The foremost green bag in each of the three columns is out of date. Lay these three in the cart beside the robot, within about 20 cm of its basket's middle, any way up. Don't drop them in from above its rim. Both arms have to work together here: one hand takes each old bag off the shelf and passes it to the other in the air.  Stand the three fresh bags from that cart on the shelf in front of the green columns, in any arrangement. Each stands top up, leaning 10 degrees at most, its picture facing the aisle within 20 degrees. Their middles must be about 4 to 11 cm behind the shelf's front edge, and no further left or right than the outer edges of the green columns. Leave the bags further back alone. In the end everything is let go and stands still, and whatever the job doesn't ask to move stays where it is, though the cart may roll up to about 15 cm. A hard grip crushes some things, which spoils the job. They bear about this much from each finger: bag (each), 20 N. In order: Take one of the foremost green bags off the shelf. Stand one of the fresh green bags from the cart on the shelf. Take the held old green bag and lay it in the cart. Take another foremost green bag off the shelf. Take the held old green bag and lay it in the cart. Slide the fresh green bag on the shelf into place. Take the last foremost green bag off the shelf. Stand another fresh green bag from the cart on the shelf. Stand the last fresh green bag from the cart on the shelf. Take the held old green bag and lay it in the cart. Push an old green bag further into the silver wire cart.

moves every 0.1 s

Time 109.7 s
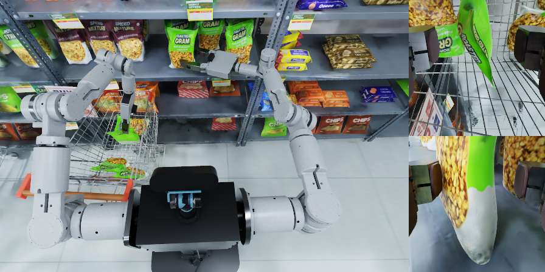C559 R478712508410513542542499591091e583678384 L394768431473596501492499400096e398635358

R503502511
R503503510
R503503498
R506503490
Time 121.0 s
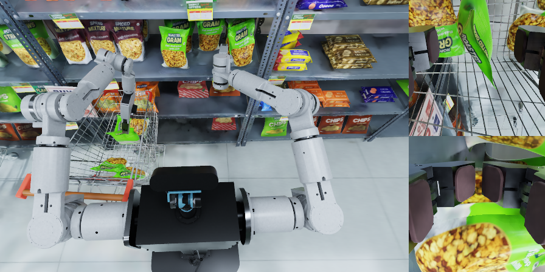C559 R532714521511537592504407537016e570636366 L394768431473596501492499400096e398635358

R518504499500505500500
R516500493500505500500e504499501
R515500489500505500500e504498500
R513501487500504500500
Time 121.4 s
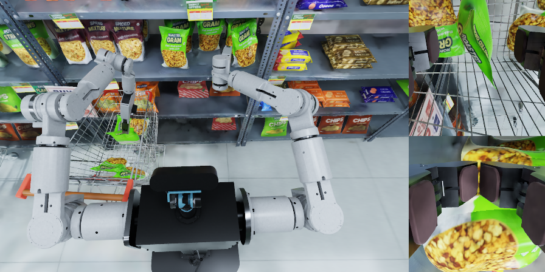C559 R538714518518537591507407536015e570637366 L394768431473596501492499400096e398635358

R512500486500504500500
R511499486500504500500
R509500486
R508500487500502500500
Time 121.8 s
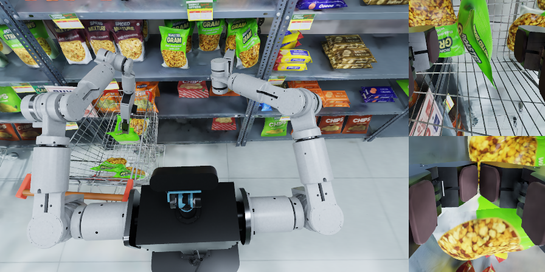C559 R543714512522537590509407536015e570633364 L394768431473596501492499400096e398635358

R508499487500503500500
R490496479500498500500
R474493470500493500500
R477489465503496506500
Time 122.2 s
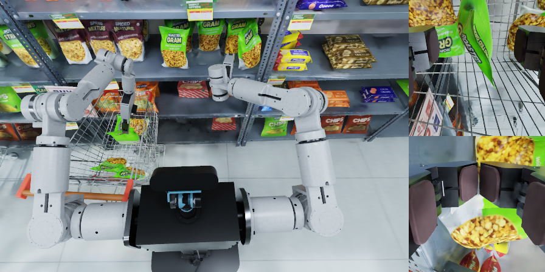C559 R539713501519537591510407536015e571627358 L394768431473596501492499400096e398635358

R483487461506500512500e504479480
R494488461509505517500e502483483
R503490462510510523500
R505490464510511524500
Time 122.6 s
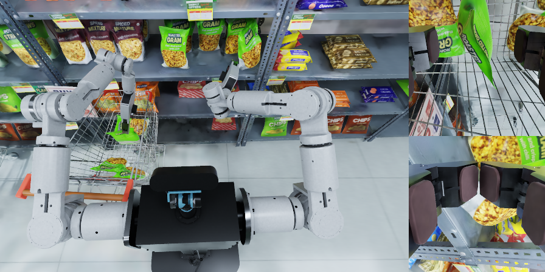C559 R539708485518531593542412521015e571620351 L394768431473596501492499400096e398635358

R506490466511511523500
R506495482512511522540
R508500498513512522540
R510504508514512522540e488526524
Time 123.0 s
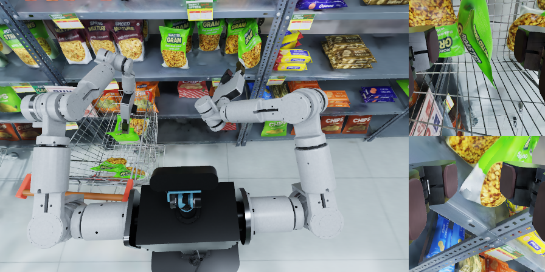C559 R543705479526521594574433495067e565623351 L394768431473596501492499400096e398635358

R511506514514512521540e491533530
R511510515513513521525
R511509515514513522509
R505506508508507512500
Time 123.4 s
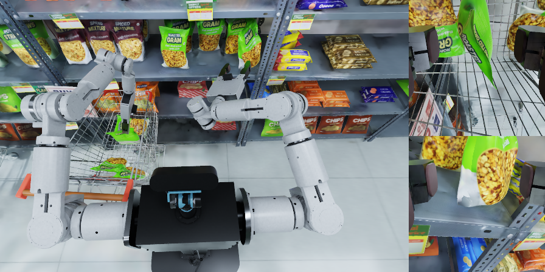C559 R548708485537514592588462470101e559635360 L394768431473596501492499400096e398635358

R500504502e502507507
R499500500e505502504
hold
hold
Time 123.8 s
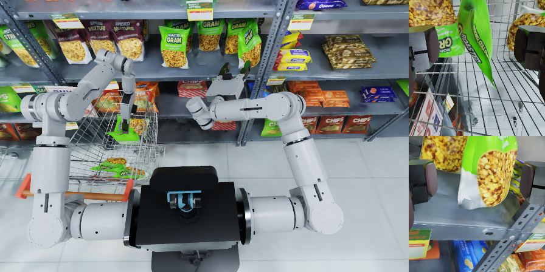C559 R547707486538513592588463469101e559638362 L394768431473596501492499400096e398636359

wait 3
R506501510502507504500 L494512502498498500500
R512503519505514508500 L488524503497495500500
R512506522505516510500 L488528501498496500500
R512507522505515510500e480547515 L490526501499498500500
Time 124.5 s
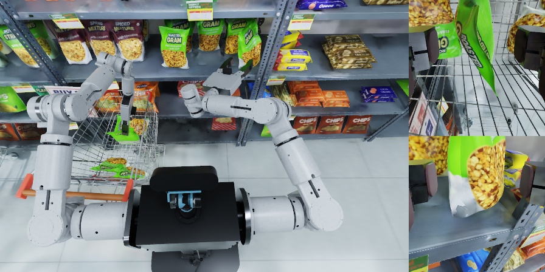C559 R552707494554513583583476450101e553649366 L391776433473596497497496400096e397642363

R513506520503510505500e490536513 L491524500
R514510517500505502500 L492524498
R516506517500504501500 L494523498e505506502
R517504517500503500500 L494522499e507507502
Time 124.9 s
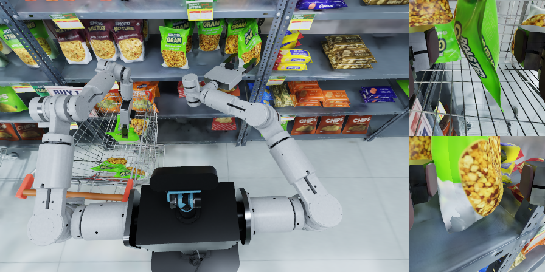C559 R559710502561514578579479442101e550660370 L387786433473596498498497400096e397646365

R516505517500502500500 L491522499
R516504516500502500500 L492523498
R515504516 L493523498
R515504516 L493523499
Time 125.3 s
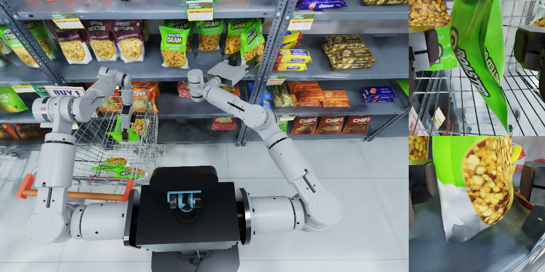C559 R564711510562514577578479441101e550665372 L385796433473596498497497400096e397649367

R516504515500502500500 L496513499500500500493
R516503515e499516504 L499504499500499500493e507500499
R508503508500501500493e503508504 L500501500500499500487e509500498
R503503501500500501493 L498501500500500500493
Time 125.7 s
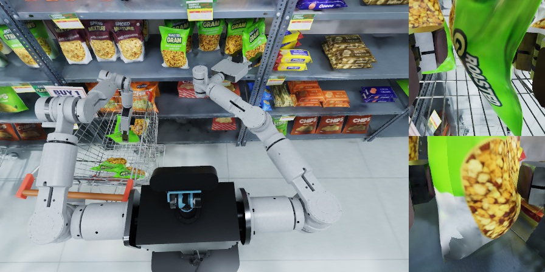C559 R569712515563513577577479440095e550670373 L384799432473596497498496400078e398651367

R501502500500500501487 L499501500500501500487
R501499500500500500487 L499500501500500500487
R500499500500500500487 L500501500500500500487
R500499500500500500487 L500501500500500500487
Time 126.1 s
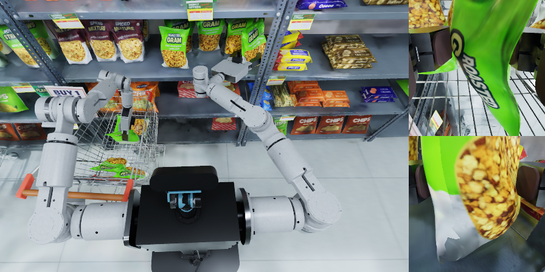C559 R569712515563513576577479440075e551670374 L384799432473596497498496400050e398651367

R500499500500500500487 L499501499500500500487e507500498
R500499500500500500487 L499502500500500500487e508500498
R500499500500500500493 L499501500500500501487
R500499500500500500493 L500501500500500500487
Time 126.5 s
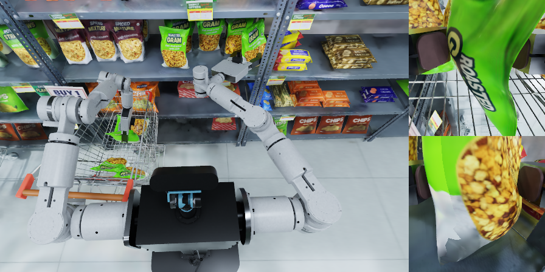C559 R569712515563514576577479440074e551669374 L384800432473596497498496400022e400651367

R497489496500500500493 L500501500500500500488
R493480492 L499501501500500500491
R481480482500495500490 L500501500500500500495
R470485473500490500490 L500501500500500500495
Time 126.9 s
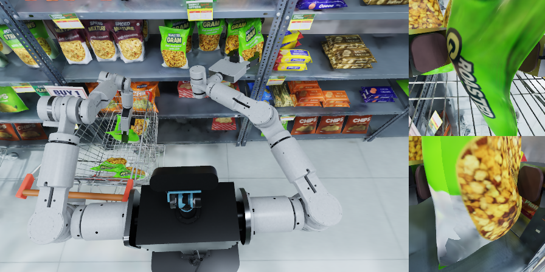C559 R562707509559515580581479444074e555659372 L384800432473596497498496400018e400651367

R469486468500487500490 L500500500500500500495
R472489465499485500490
R477491458498484500490
R481492452497483501490 Le506500498
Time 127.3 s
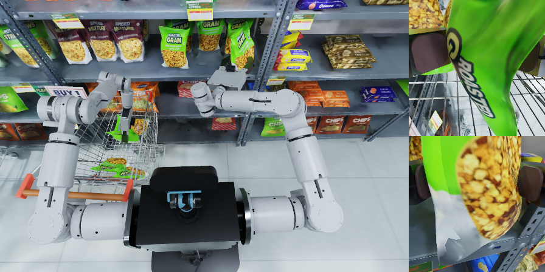C559 R550704491538517591591479465074e572638367 L384800432473596497498496400018e400651367

R488493448496481502490 Le507500498
R495494446495480502490
R511494448493480503490
R524493451491480505490
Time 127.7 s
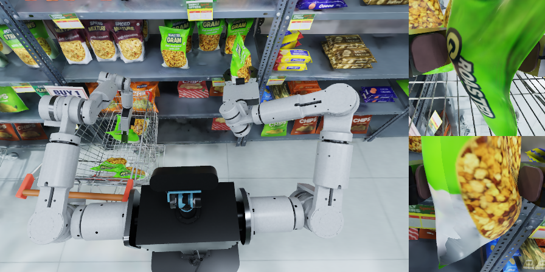C559 R550702469507528596598481498074e601619350 L383800432473596497498496400018e401651367

R536494454487482506490
R542493458484484507490e563454359
R557485459489483509490e594498365
R558484460493481515490e629557385
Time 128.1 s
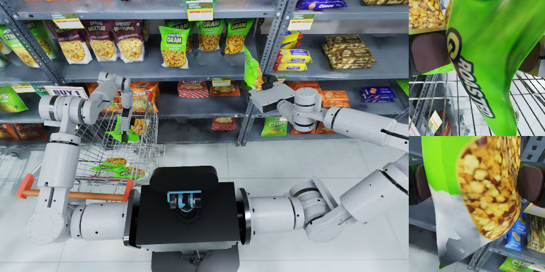C559 R568703453481546587596488527074e638612310 L383800432473596497498496400018e402651367

R560489466496485515490
R559491464497482517490e643678433
R568491458495478521490e619689431
R580491449492474523490e586672430
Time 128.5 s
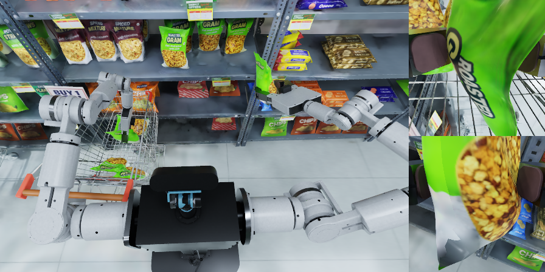C559 R581705445468552579592498539073e671640297 L383800432473596497498496400018e402651367

R572488456495478520490e556634436
R558483462500482517490e533600443
R544478473503488514490e517566454
R529484486504495509490e505534472
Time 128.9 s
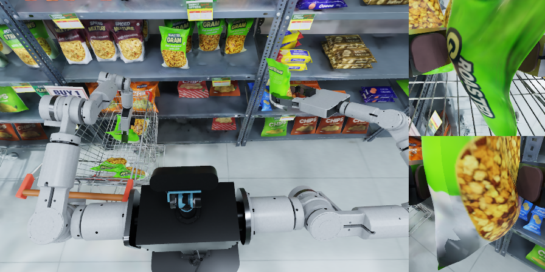C559 R597702437447548570583513554073e683667285 L383800432473596497498496400018e402651367

R510498498500501503490
R498501498
R499499499
hold
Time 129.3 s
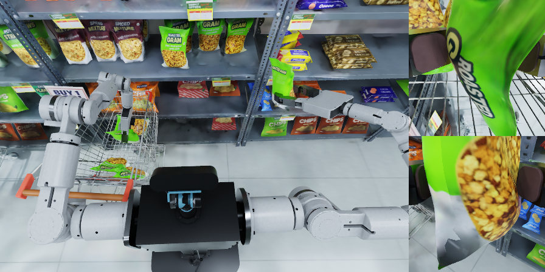C559 R598702436447548570583514554073e684669284 L383800432473596497498496400018e402651366

R498499499
L505481501
L511462501
L512456503501501500490
L511455503501502500490
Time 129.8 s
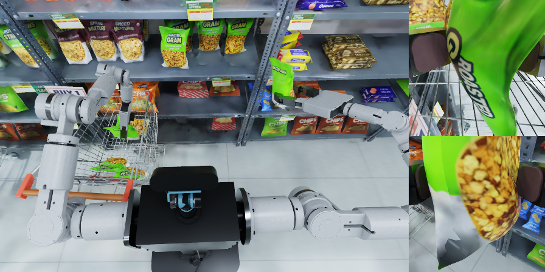C559 R598702436447548570583514554073e684669284 L386786432473596497497496400018e403643362

L507448502503510498490
L503441502505518497490
L499434502506522497490
L496434501507526496490
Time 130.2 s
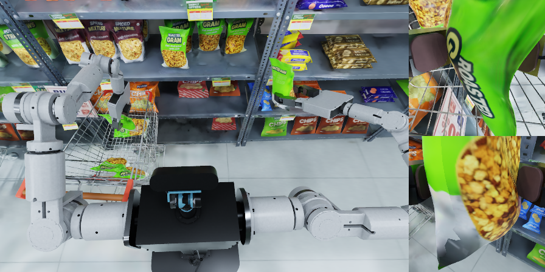C559 R598702436447548570583514554073e684669284 L387760433477597511467503406018e398623346

L496433501507527496490
L496433500507526496490e461460447
L497434501507527496490e457469449
L497433501507528496490
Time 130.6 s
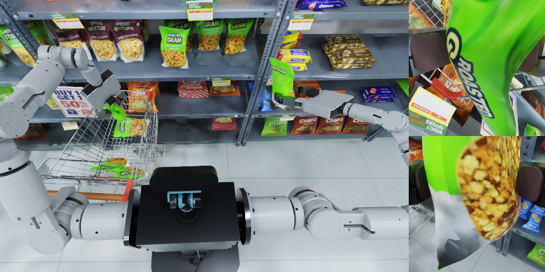C559 R598702436447548570583514554073e684669284 L385732433491596528431514429018e383607325

L513440503508529499490
L528448505508530503490
L547463506508529508490
L557476507508526511490
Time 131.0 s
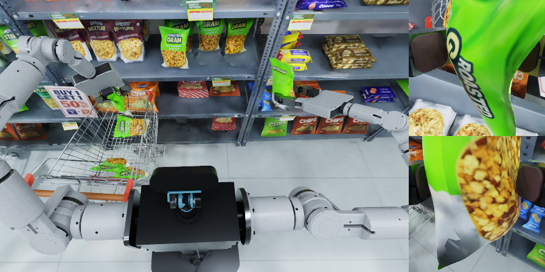C559 R598702436447548570583514554073e684669284 L399712436498591541406512468018e377603313

L562481506508526512490
L562483507508526512490
L562483507507526512490
L562483506507525513490e531499496
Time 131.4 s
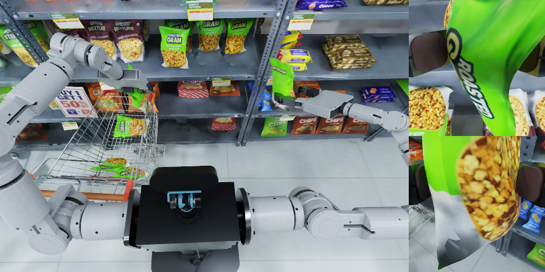C559 R598702436447548570583514554073e684669284 L426706439499586550401494509018e389601311

L562483507508525512490e531499495
L562484507508525512490
L562487508509523512490
L563490508509523511490
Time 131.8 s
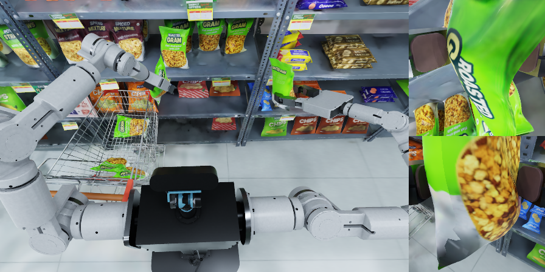C559 R598702436447548570583514554073e684669284 L453698444504579561414473542018e401602311

L561494508509521510490
L559496510510518508490
L558499510510517507490
L558501510511517507490
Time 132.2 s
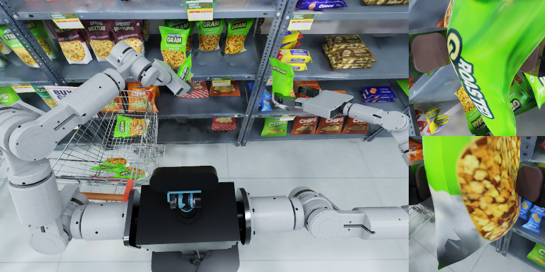C559 R598702436447548570583514554073e684669284 L478696451513570570433454558018e410604313

L558503510511516507490
L557504510510515507490
L558503511511516507490
L558504511511516506490
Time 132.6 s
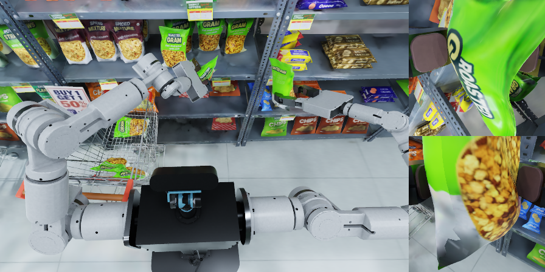C559 R598702436447548570583514554073e684669284 L503697457524560577454437563018e420609317

L558504511510516506490e518516519
L558504511510516506490
L558504511510515506490
L557504511511515506490
